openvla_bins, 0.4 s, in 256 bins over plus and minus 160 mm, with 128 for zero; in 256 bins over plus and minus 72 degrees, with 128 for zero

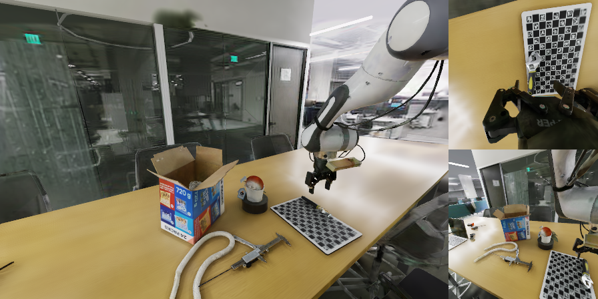R 428 189 814, 4 96 29, -95 13 -30, 88. Camera 531, -3 -96 -29

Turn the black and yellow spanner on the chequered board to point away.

128 128 128 128 128 128 255
